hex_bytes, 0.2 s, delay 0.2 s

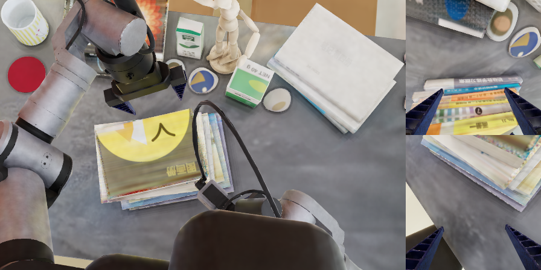R 31 1057 23, -40 91 9, 67 23 71, 103. L -100 1053 280, 21 96 -19, 95 -15 27, 103. Camera 1122, 0 98 20, 100 0 0

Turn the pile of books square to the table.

80080A7F680380780D0008018017ED7FD808800000
